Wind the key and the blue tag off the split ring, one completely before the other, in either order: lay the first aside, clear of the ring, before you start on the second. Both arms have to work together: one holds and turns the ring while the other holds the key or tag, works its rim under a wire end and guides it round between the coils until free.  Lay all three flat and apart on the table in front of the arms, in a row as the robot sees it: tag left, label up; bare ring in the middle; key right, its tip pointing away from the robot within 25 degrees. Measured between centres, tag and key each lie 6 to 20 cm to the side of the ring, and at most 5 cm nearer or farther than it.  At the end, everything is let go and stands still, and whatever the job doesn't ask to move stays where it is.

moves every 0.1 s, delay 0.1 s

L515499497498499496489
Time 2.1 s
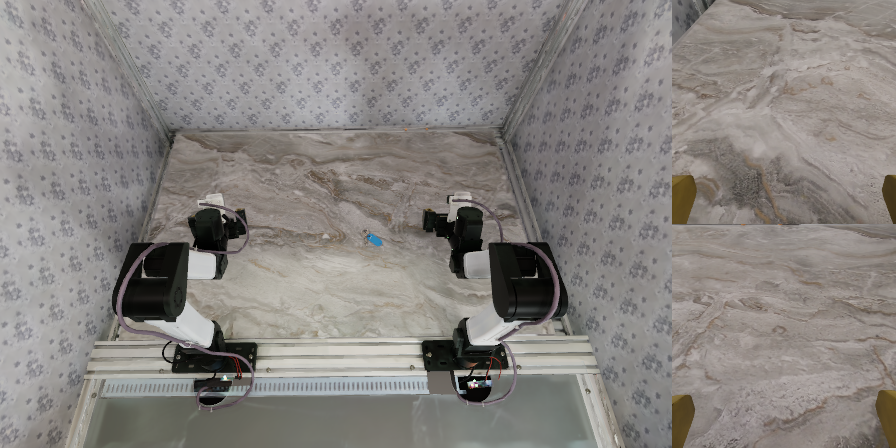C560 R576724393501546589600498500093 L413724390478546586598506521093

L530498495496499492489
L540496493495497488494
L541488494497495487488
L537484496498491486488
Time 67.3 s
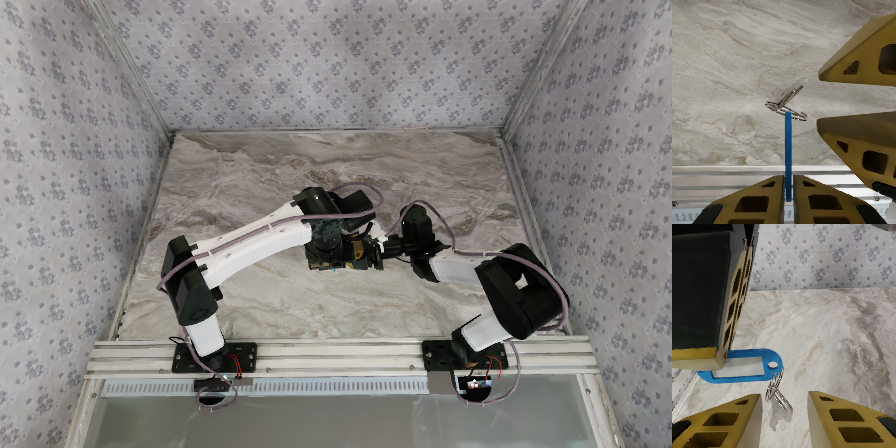C560 R500701347402516491492504600022 L496698337508600502599491509002

R500499500
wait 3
R499499499499503499500
R498500497497507498500
R497500497496510498500
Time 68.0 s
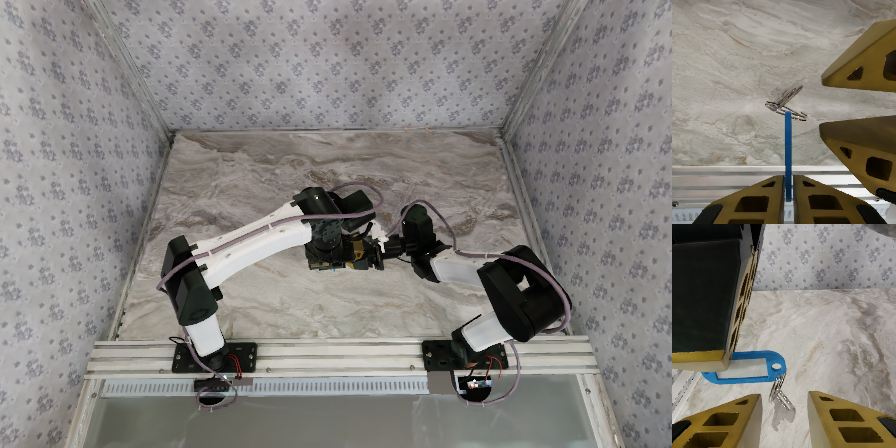C560 R500700347402516492492503600022 L496698337508600502599491509002

R495503498494512497500
R492505500494511497500
R491505503495510498500
R494504505497508499500
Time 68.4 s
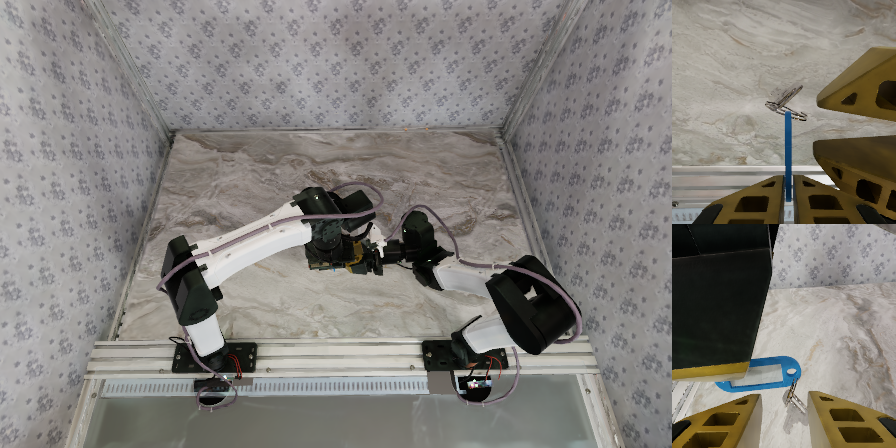C560 R499700344402518497498506600022 L496698337508600502599491509002

R496502505498507500500
R497500505499505500500
R497499504500504501500
R497498503501503501500
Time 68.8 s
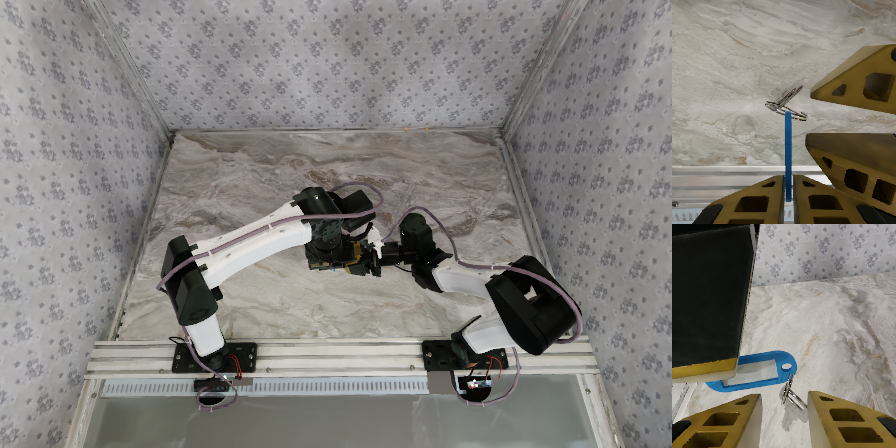C560 R499701345402520500502509600022 L496698337508600502599491509002

R496498503501503501500
R497498503
R498498502
R499499502
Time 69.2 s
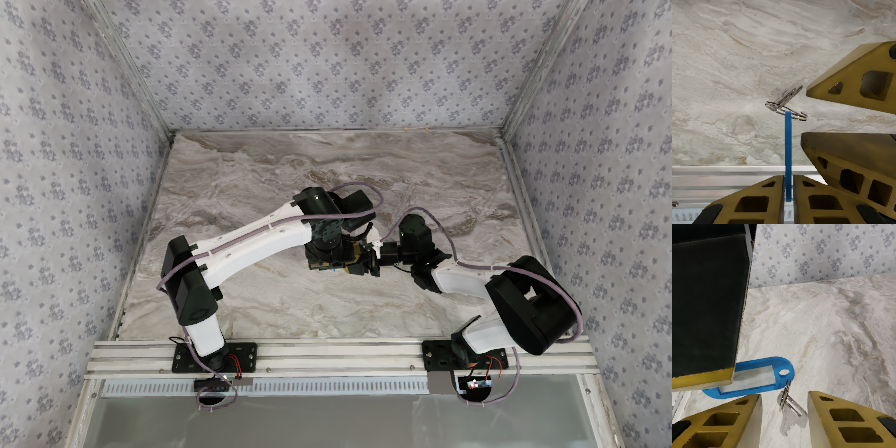C560 R498701345402519502503508600022 L496698337508600502599491509002

hold
hold
hold
R500502499
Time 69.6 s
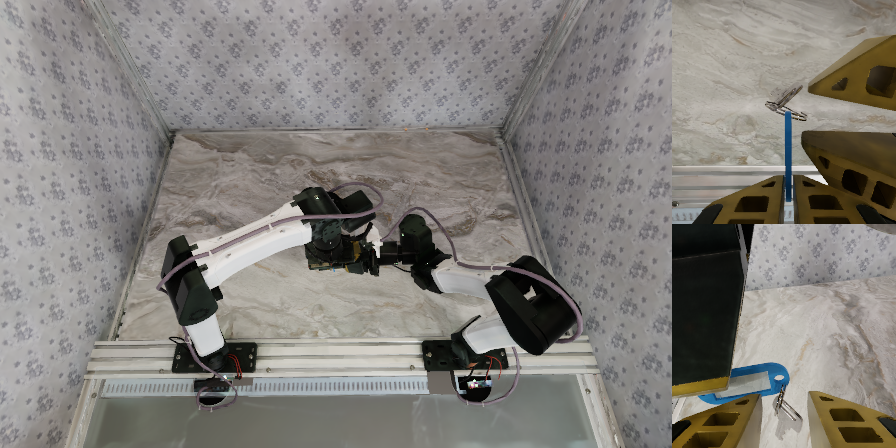C560 R498700346402519503505507600022 L496698337508600502599492509002

R500502499
R500502499
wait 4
R499502501
R497503501
R497502501500500500493
R498499501500500500493
R499497502
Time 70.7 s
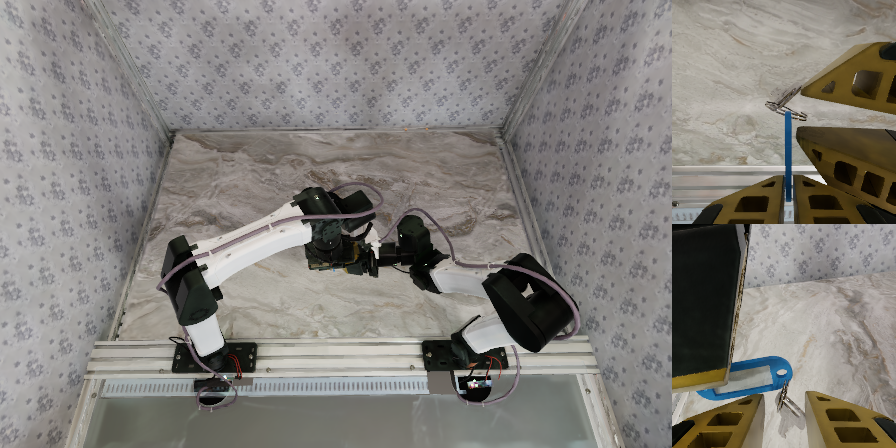C560 R497702345402520502504508600017 L496698337508600502599492509002

R499497502
R499497502
R499497502
R499497502501501501495
R499497502501501501495
R499497501
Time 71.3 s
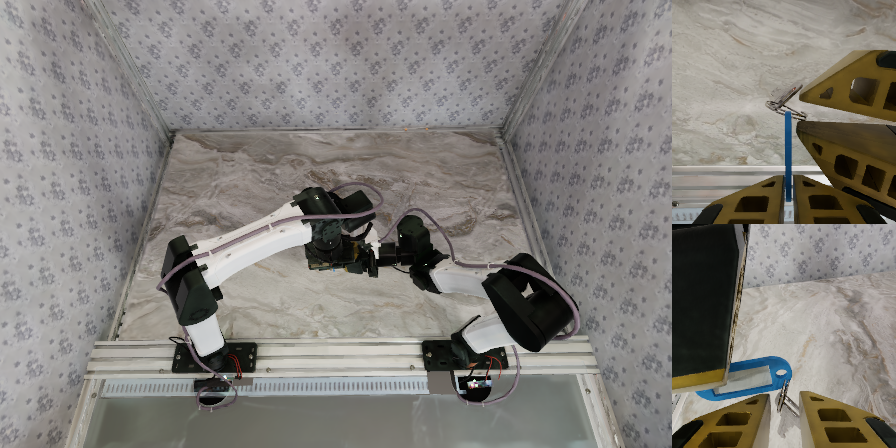C560 R497702345402520502504508600012 L496698337508600502599492509002

R500498501
hold
hold
hold
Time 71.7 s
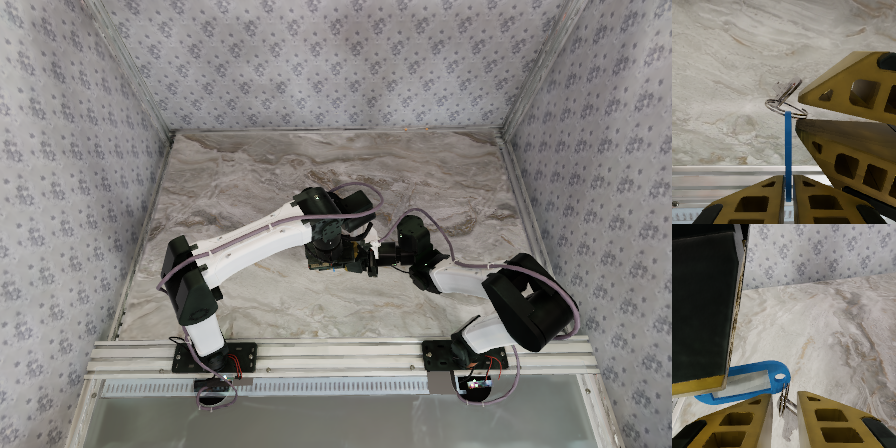C560 R497701346402519503505508600011 L496698337508600502599492509002

hold
hold
hold
hold
R500500500499500499489
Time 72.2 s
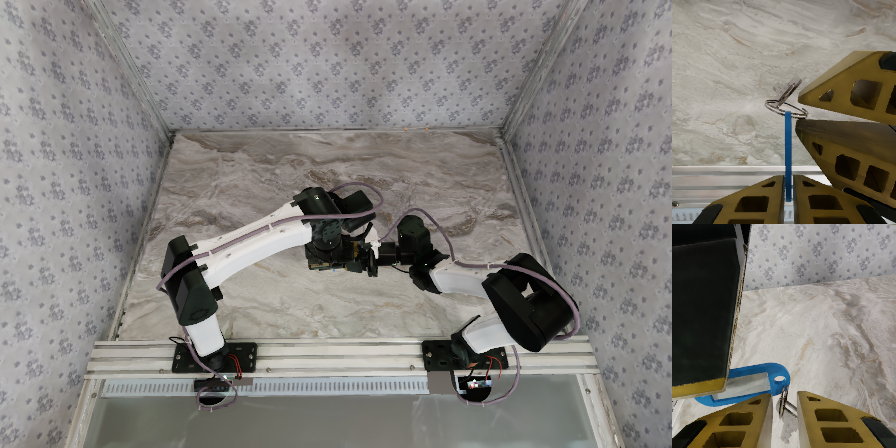C560 R497701346402519503505507600011 L496698337508600502599492509002

R500501500499500499489
R500500500499500499495
R500500500499500499495
R500500500499500499495
